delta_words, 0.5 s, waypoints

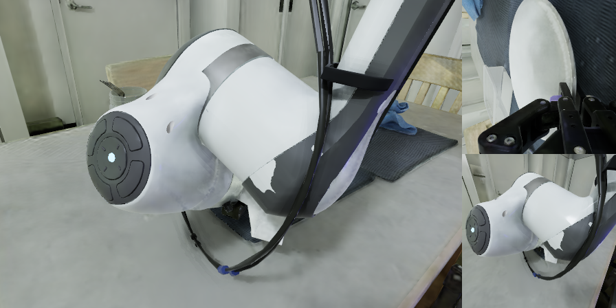R 57 293 456, 41 52 75, -24 85 -46, 9. Camera 321, 2 47 88, 100 -4 0

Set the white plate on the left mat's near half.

R right 6 cw 2 close 9
